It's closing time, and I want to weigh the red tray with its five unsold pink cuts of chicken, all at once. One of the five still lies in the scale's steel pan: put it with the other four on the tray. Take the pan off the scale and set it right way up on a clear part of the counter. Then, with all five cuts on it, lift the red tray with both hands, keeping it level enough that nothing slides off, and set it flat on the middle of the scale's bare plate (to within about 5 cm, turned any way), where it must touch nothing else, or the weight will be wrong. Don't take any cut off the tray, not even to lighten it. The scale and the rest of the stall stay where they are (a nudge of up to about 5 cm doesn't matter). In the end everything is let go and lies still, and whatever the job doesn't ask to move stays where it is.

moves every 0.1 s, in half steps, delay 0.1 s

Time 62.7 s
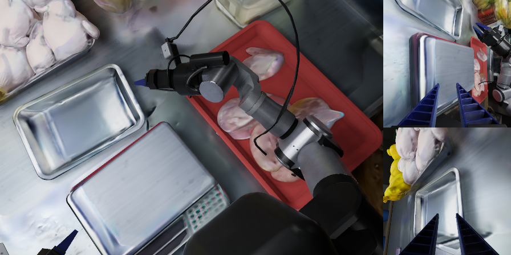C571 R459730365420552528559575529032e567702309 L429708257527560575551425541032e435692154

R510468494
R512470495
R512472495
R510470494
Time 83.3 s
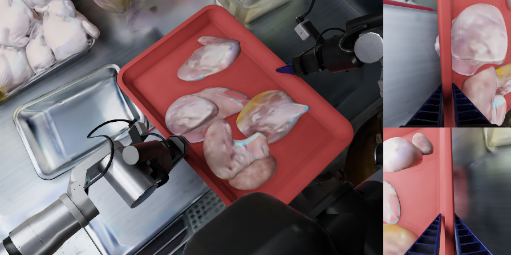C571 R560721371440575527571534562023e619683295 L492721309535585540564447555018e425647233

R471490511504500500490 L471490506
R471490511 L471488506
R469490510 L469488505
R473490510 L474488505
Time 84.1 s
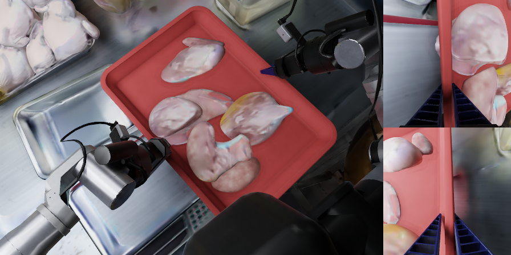C571 R549720369440575527571533563023e617684297 L481721307534585540564448556018e420647226

R473492495 L472490493
R473492495 L472490493
R473490498 L474488494
R475490499 L475488495
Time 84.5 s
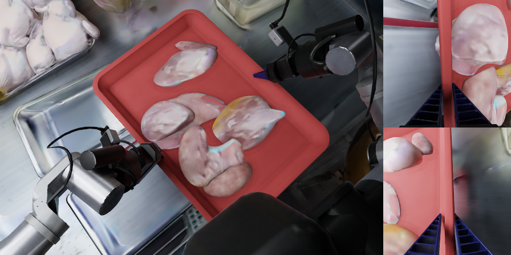C571 R543721366440575527571533563023e616685297 L476721304534585540564448556018e418647222

R477490496 L476488493
R477492491 L477490489
R477492491 L478490487
R478494490 L478490487
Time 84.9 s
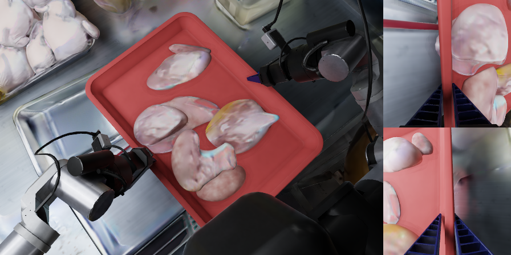C571 R539720363440575527570533563023e615685297 L471721301534585540564448556018e416647217

R478492490 L478490487
R477492491 L478490487
R477492491 L478490487
R479492492 L478490490
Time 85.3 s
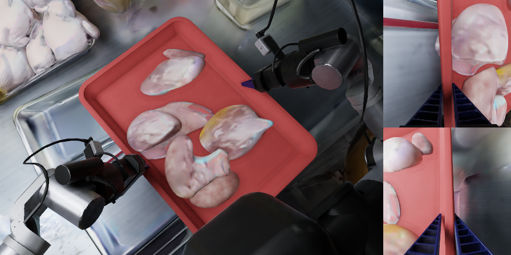C571 R534720359440576527571533563023e615686297 L467721297534585540564448556018e414647212

R479492492 L477490489
R477492491 L478490487504498500490
R476492490 L476488486
R477492491 L477488489
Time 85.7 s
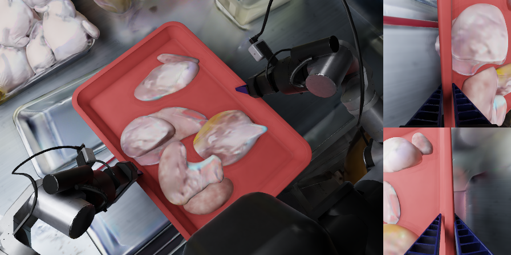C571 R530720355440575527570533563023e615687297 L463721293534585541564447556018e413646207

R477492491 L477488489
R478492490 L477490489
R478492490 L477488489
R479492492 L478488490
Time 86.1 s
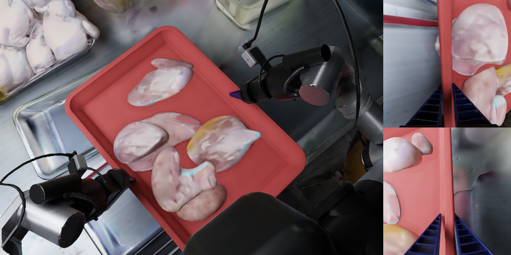C571 R526720351440575527571533563023e614688297 L459721289534585541564447556018e412646201

R479492492 L478488490
R477492491 L477490489
R478494490 L475490488
R478494490502498501490 L475490488
